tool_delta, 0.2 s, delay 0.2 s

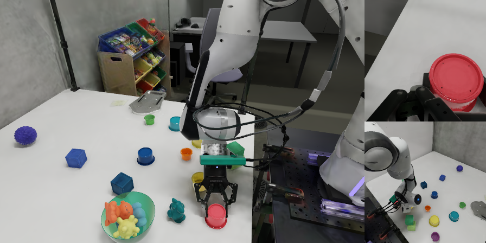R 106 636 432, -1 66 -75, -100 -1 0, 57. Camera 659, 0 55 83, 100 0 0

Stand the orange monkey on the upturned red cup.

R503491511501502502531
